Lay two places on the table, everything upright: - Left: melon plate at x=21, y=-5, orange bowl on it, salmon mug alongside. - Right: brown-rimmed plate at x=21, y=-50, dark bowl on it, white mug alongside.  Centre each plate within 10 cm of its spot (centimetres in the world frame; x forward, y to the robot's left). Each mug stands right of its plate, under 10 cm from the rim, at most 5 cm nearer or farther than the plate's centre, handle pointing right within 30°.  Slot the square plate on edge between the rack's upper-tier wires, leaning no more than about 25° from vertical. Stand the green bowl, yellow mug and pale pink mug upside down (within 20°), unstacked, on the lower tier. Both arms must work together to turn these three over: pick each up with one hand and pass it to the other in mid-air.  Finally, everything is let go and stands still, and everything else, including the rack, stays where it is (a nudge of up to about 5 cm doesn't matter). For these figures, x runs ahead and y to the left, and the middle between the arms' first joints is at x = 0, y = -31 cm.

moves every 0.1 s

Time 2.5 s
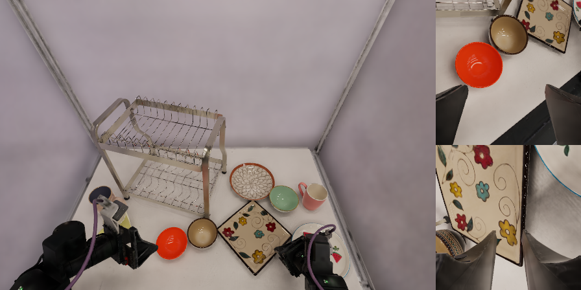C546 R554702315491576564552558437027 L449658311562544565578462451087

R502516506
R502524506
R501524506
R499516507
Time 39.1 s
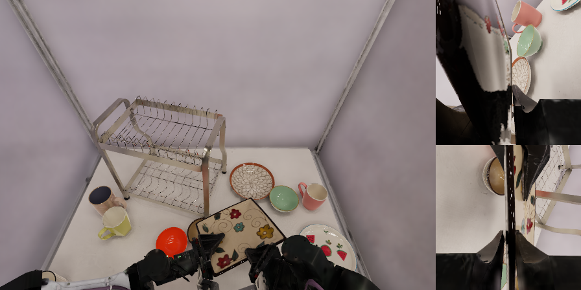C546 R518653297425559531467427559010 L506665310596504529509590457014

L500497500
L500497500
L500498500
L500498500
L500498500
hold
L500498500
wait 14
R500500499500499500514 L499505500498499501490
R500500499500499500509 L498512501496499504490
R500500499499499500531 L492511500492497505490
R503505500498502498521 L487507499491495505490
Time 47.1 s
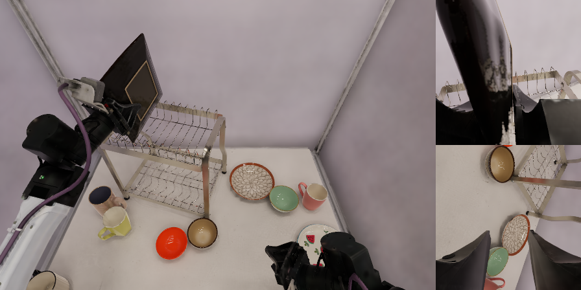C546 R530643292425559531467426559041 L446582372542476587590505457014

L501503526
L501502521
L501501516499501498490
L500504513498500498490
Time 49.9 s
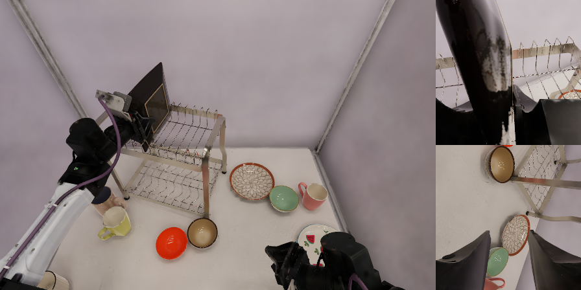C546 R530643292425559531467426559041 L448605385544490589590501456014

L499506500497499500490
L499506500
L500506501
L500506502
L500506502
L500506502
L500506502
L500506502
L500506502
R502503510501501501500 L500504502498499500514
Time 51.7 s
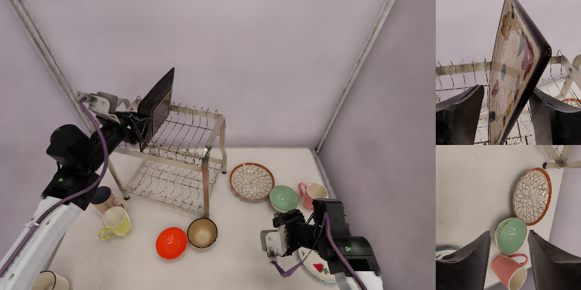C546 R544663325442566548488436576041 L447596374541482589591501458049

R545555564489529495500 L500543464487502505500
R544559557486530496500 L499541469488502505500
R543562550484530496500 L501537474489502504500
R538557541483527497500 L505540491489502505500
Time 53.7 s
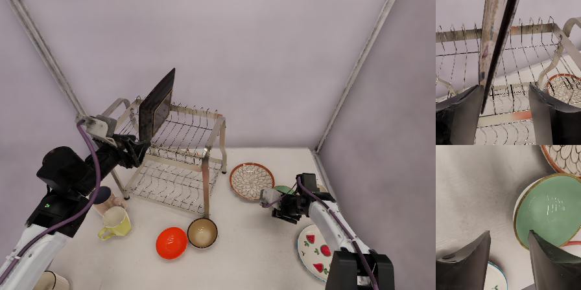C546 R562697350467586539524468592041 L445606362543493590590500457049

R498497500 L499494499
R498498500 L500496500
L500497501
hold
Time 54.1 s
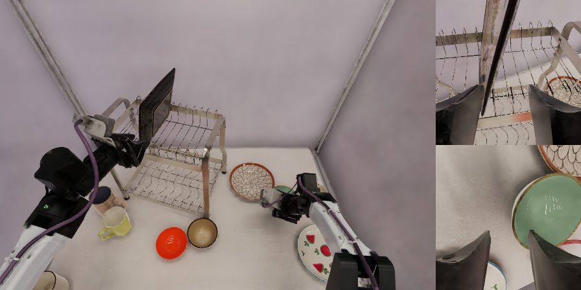C546 R562697350467586540524467591041 L445605362543491590590500457049

hold
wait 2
R500509505
R501516510
R501517510
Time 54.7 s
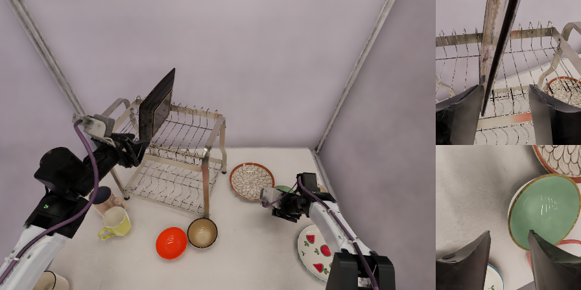C546 R562697352467585541524465591041 L445605362543491590590500457049

R501524509
R500525506
R500525505
R500524501497499501500
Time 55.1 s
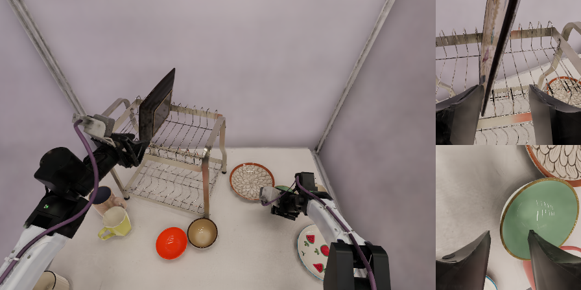C546 R563700356468584543524464590041 L445605362543491590590500457049

R500524499497499501500
R499525497496499501500
R499527495495499501500
R499528495495499501500
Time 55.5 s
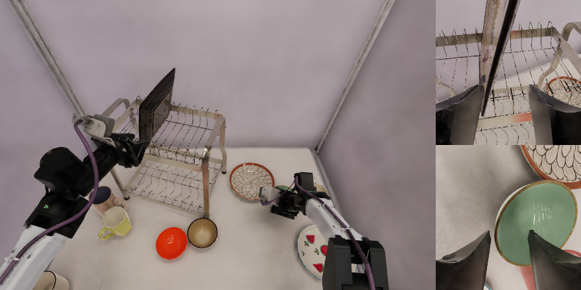C546 R563702358468584544524463590041 L445605362543491590590500457049

R499527494495499501500
R499524493495499501481
R499521492495499501481
R499520491495499501486
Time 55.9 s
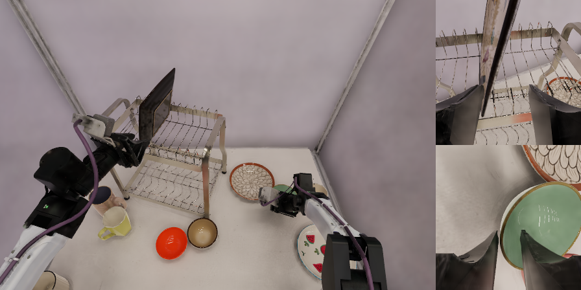C546 R563704358468584544524463590023 L445604362543490590590500457049

R499519491495499501500
R499518491495499501500
R499516492495499501500
R499510494497499501500
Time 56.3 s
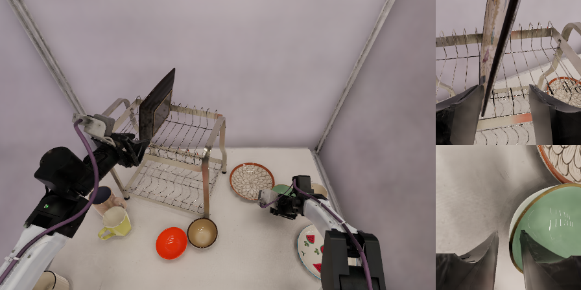C546 R563708356467586540524466591022 L445605362543490590590500457049

R499504497499499501490
R499500499500499501490
R499499500500499501493
R498499499
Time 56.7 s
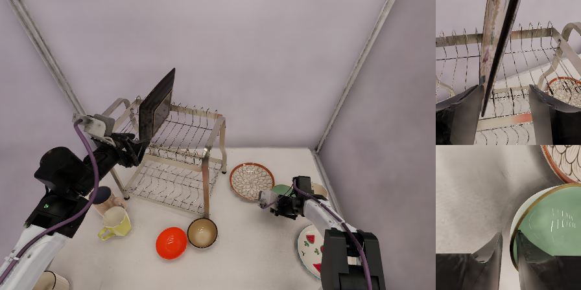C546 R563708356467585540523466591013 L445605362543490590590500457049

R498500498
R499500498
R499500498499500500487
R499500498499500500487
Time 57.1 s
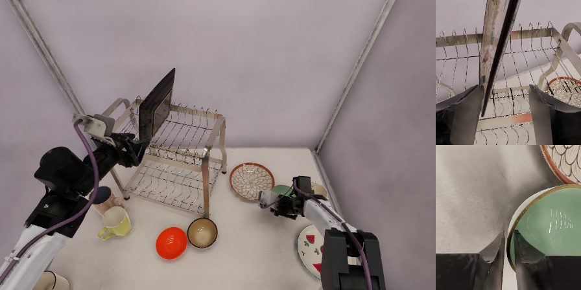C546 R563708357467585540523466591007 L445605362543490590590500457049

R499500498499500500493
R499500498499500500495
R499500498499500500495
R499500498499500500495
R499500498
R499500498
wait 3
R496493488494500502495 L501503496496500495500
R492486477489500505495 L503505493493500490500
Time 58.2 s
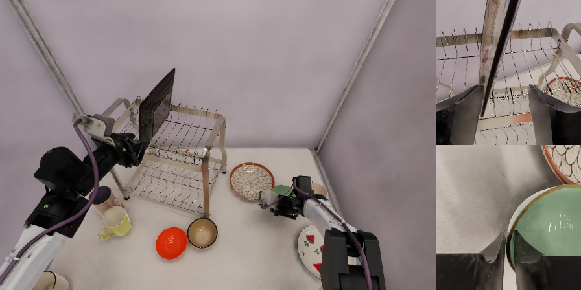C546 R563708355466586538523468592006 L446605362542491590590498457049

R485469484493500510495 L506506486489500483508
R480454495501500514495 L509507480487501478508
R472447499506501521495 L510505472486501472514
R468441504512502525495 L509506468486500469509
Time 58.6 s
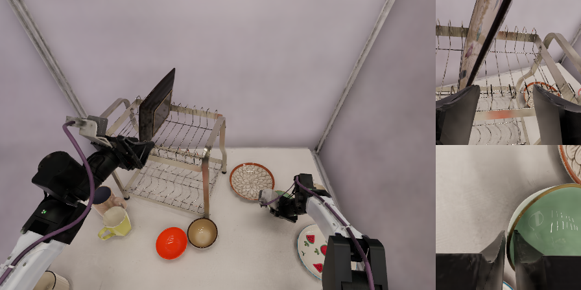C546 R557702348456585529527481595006 L449603356542489590587477456062

R463433505515503530495 L512509467485500465514
R461429505517504534495 L514510468485500463509
R460423505519504537495 L517511469486500461511
R460420503521504538495 L518509470488499459506
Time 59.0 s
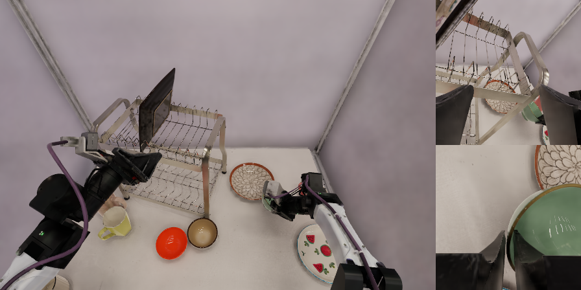C546 R547685346436566539538483591006 L456605345541487590572444459076

R460421499520504538495 L522510468489500457500
R461420495520503538495 L525511467490501456500
R463423491518503536495 L533523466487504460500
R464427487516503535495 L539533465485506464500
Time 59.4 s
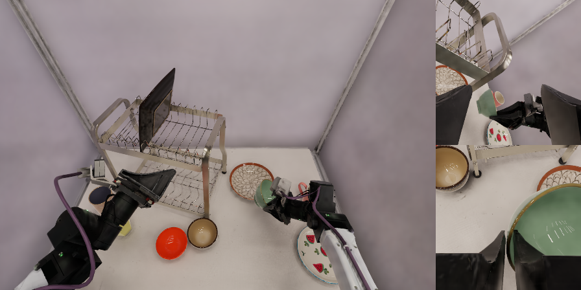C546 R538669341423538550551491585006 L469611333542483589544418463078

R466431487516504533495 L538542469485507474500
R468432488516504532495 L535546473485507481500
R472427491518507533495 L525541482488504489500
R477421494520511534495 L520538487490503495500
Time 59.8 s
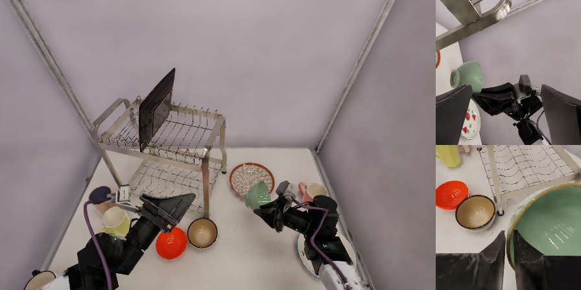C546 R528659334418514556557507582006 L481623323548487587526407472078

R480417493521514538495 L511527494493501498500
R482413490521517542495 L505519497496500500500
R481414484520515545495 L500514501
R481414479519513546495 L500513501
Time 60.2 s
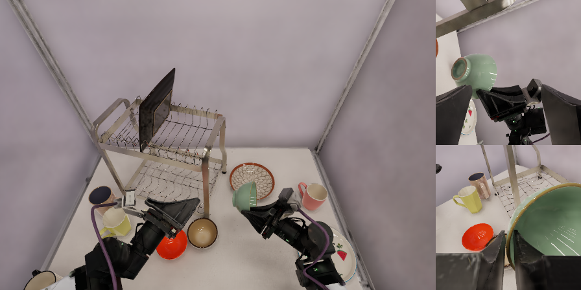C546 R517647327422487561557522579006 L483626322549489587523406475078

R485414477519512546495 L500513501
R491414476519511545495 L500514500
R491427477515509540495 L500513500
R489439477512506534495 L500509500
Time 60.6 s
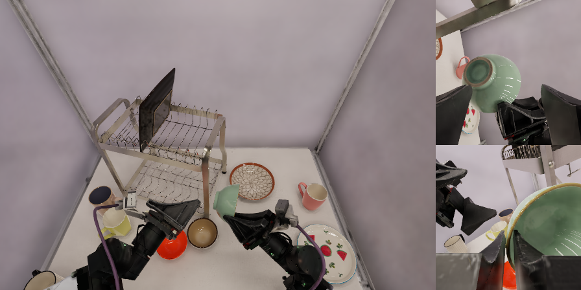C546 R504635317427463558547534581006 L483629322548491587525406476078

R490457483508504526495 L500503500
R492470488505503519495
R505472495506505515495
R514468499507507515495
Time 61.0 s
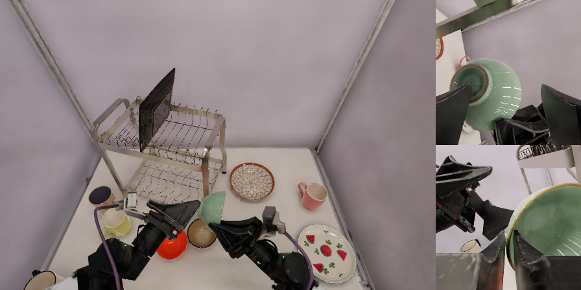C546 R496636313427461556542540582006 L483629322548491587525406476078

R518464500509507515495
R517464499510507514495
R516465497510506514495
R516465497510505514495
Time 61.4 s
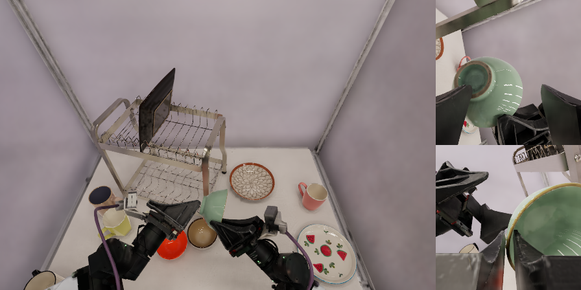C546 R497635314430460559544540580006 L483629322548491587525406476078

R515467496510504513495
R512471495509503511495
R510475494508502509495
R508480495507501507495
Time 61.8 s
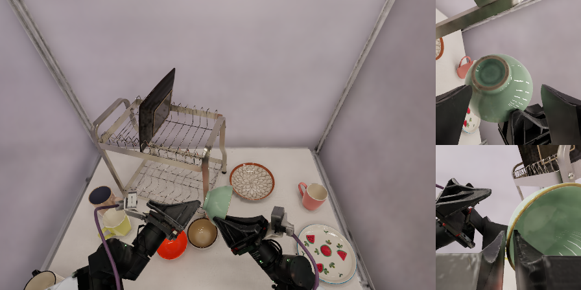C546 R500630315435453560544540580006 L483629322548491587525406476078

R505484494506500505495
R503488495504499503495
R502493496503499502495
R500497497
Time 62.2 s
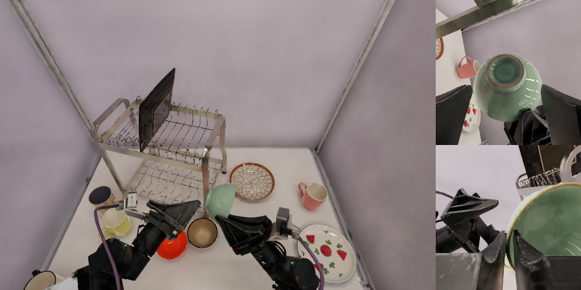C546 R501627314437447558542539582006 L483629322548491587525406476078

hold
R498502500
R498504501
R498504501
R498504501
R498504501
R498503501
R498503500
R498503500
R498503500 L506499502500502499500
R498503501 L511498504501503498500
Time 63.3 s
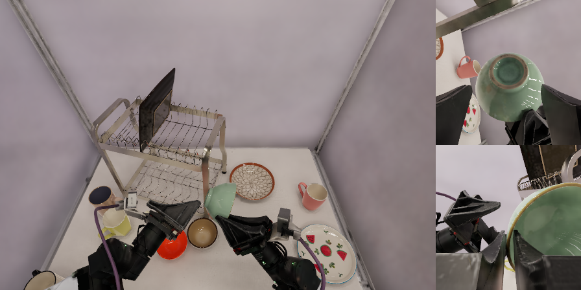C546 R501626313438447557542538582006 L483629322549491587525406476078

R499503501 L516498508501503498495
R499502501 L518498510501503498495
L515494511500502497500
L509488510501501496500
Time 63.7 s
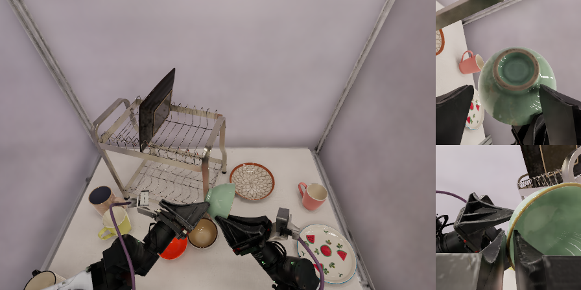C546 R501627313437447557542539582006 L489634324552493585527407476073

L507482509501500495495
L506478509502499494495
L507480510502499495500
L507483510501499496500
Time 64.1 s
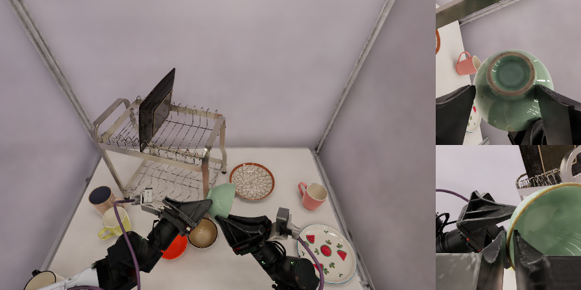C546 R501627314437448558543539582006 L491632325552492585525406476069

L507485511501499496500
L506486509501500497500
R499499498 L504488507
R499499498 L502489505
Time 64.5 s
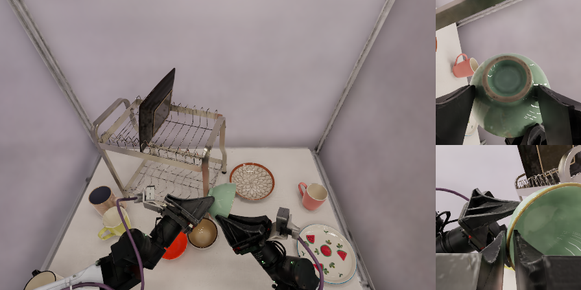C546 R501627314438448558543539581006 L492631327552491585524406475069

R499499498 L502489505
R499499498 L502489505
R499499498 L502489505
R500499498 L501491504500500498488
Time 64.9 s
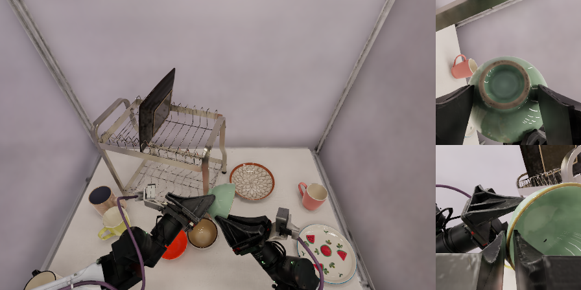C546 R501627314437448557543538582006 L493630328552490585523406475068

L500493502500499498488
L500494500500500498491
L501496497
L501497497
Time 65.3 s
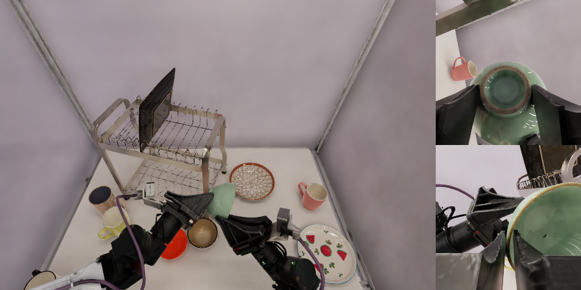C546 R501627313437447557542538582006 L492629329551490586523406475059

L501497498
L501497498
L501498498500500500460
L501498498500500500460
R499502501 L501499498500501500460
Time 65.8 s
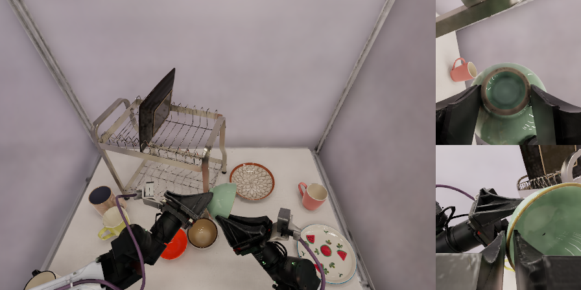C546 R501626313437447557542538582006 L492629329550490586523406476053

R499502501 L501499498500501500460
R499502501 L501499498500501500460
R499502501
R499502501
R499502501
R499502501
R499502501
R499502501
R499502501
R499502501
R499502501
R499502501
hold
R499501500499500499514
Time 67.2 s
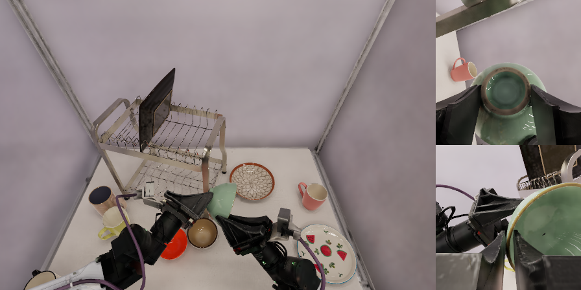C546 R501626313438447557542538582006 L492629329550490586523406476053

R499501500499500499513
R499501500499500499512
L496498504
R502498502 L492495508501495498490
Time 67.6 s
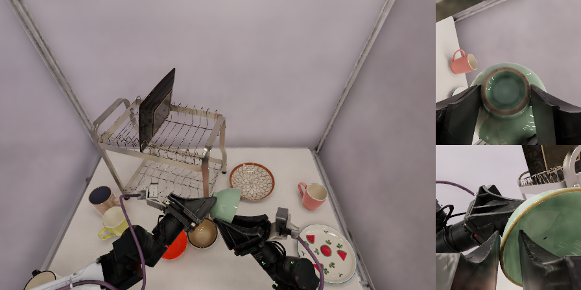C546 R500628313436449557541539582018 L494630326555492583524406475053

R502497502 L493495507501495497490
R503496501 L493495506501496497490
R503496501501502501516 L494495506501496497490
R503496501501502501516 L495496505501497498490
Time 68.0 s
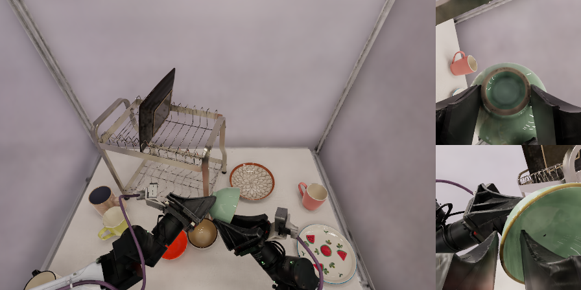C546 R500628313435449557541539582028 L494630327553491584523406475053

R503495501502502501512 L495496504501497498490
R502495500 L496498503
R502495500 L498500502
R502495500
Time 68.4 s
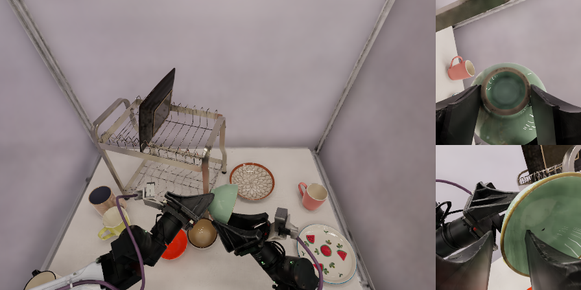C546 R500628313436449557542539582034 L493628328551489585522406475053

R502517498495499494500 L500502500
R502538496488497487500 L500504500
R516531487491498491500 L501512500499501505490
R527523481495498496500 L502520500497501509490
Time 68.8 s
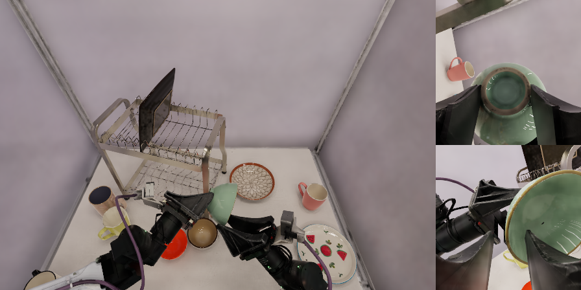C546 R505627310435451558543539582034 L492628328551489586522406475053

R530514481499499500500 L494531497497501517490
R526507485502500503500 L486542493497501525490
R510511493 L472547487500503531490
R496522502495497496500 L461549481502505535490
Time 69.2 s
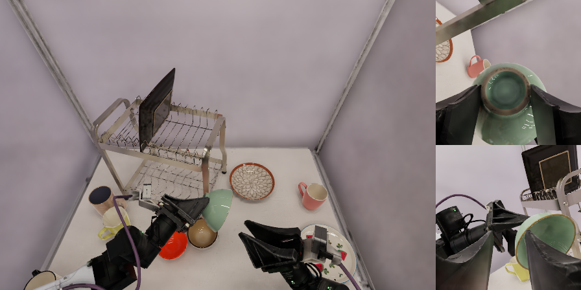C546 R516622303442440555542535584034 L487634327551496586536410475053

R491526505493497494500 L452542482507506535490
R491525505493497495500 L449535486511508534490
R492523505494497495500 L448531499515506534490
R493521504494497496500 L449530509518504534490
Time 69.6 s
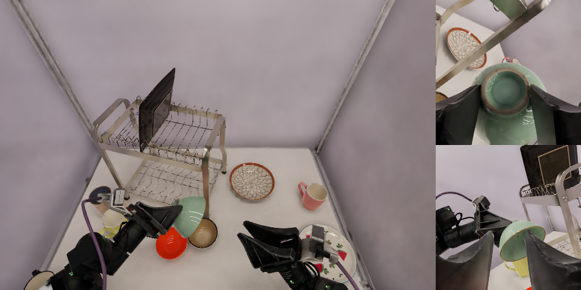C546 R515623304440442555542536583034 L470635325551497586553423466053

R493519504495497496500 L451534520518501536490
R495513503496498497500 L452537527518499538490
R497507501 L451536532518497539490
R499503501 L450533534519495539490
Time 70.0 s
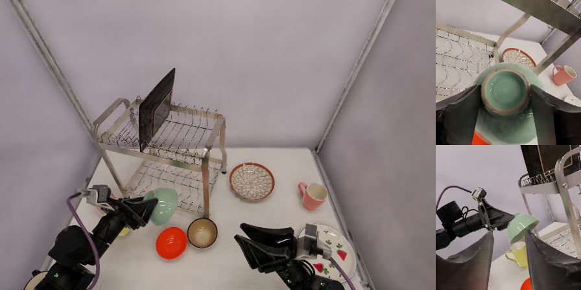C546 R514628304437447556541538583034 L448642335541496591578450463053

L449533534517495537490
L448535534514494536490
L454539529508495532490
L460542524503496528490
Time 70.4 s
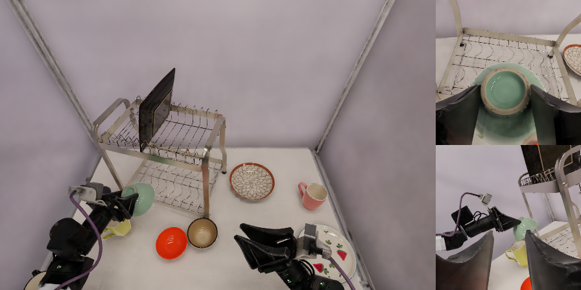C546 R513628304437447556541538583034 L425654347527500596595485474053

L475537516499499521490
L483533510497500515490
L494522504498502509490
L500514501499503506490
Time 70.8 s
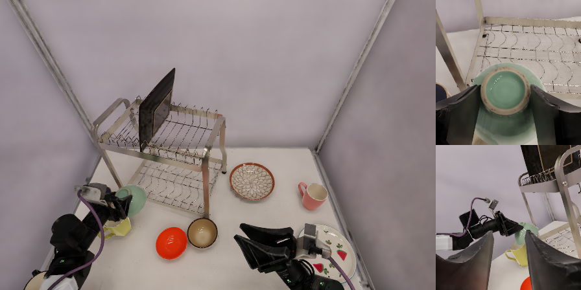C546 R513628305437447557541539582034 L418662350523506597597497477053

L504509500499503503490
L505508500499503502490
L504509500498503502490
L504510500498503501490
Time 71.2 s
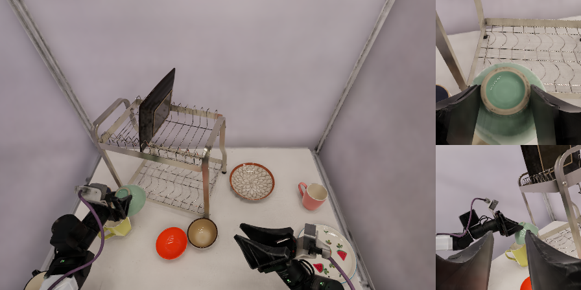C546 R513628305437447557541539582034 L418661350523505597597499477053

L504510499498503501490
L503507499
L502503499
hold
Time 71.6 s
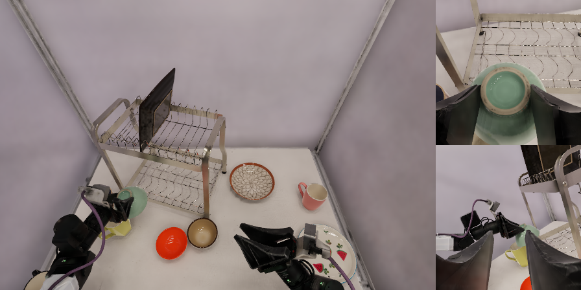C546 R513628305437447557541539582034 L419664350526507596597499474053

hold
hold
L500486508508498499490
L501473516515498499490
L502474521516498498490
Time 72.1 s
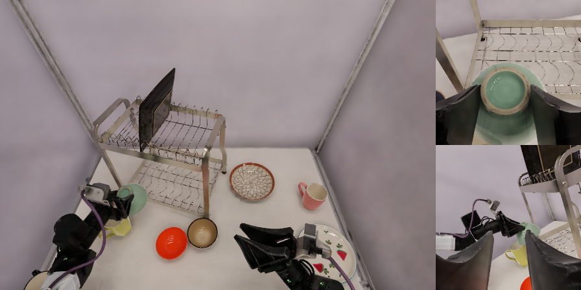C546 R513628305437447557541539582034 L419662353526502597597501474053

L503479522514497498490
L505483521512498497490
L506485521511498497490
L505485522511498496490
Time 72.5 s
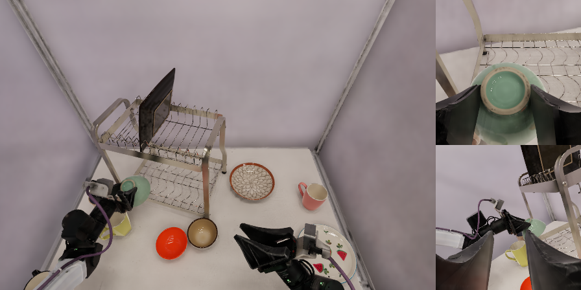C546 R513628305437447557541539582034 L420662359526496596597503474053

L505483523511497496490
L506483526511497496490
L507482530512497495490
L509487537510498496490
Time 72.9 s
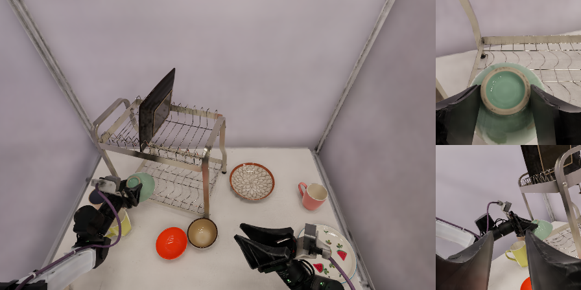C546 R513628304437447556541538583034 L423667367525493596597503475053

L510492542508498496490
L511499544505498496490
L512506543502498496490
L512515540498498497490
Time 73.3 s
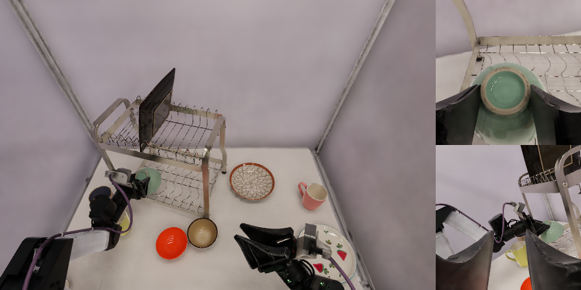C546 R513628304437447556541538583034 L426674379526495597597502474053

L511521537495498498490
L510526531490498499490
L509530527487498500490
L506523518486498501490
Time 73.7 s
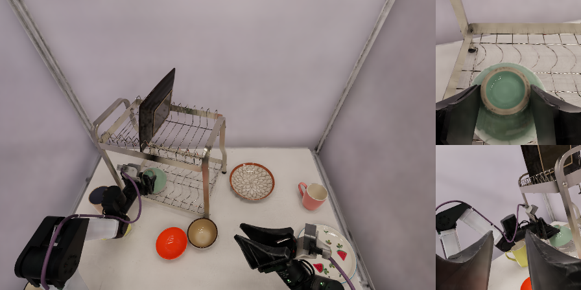C546 R513628304437447556541538583034 L428683387526503597597500474053

L504518510486499502490
L503513504486499503490
L502515500484499503490
L502516498483499504490
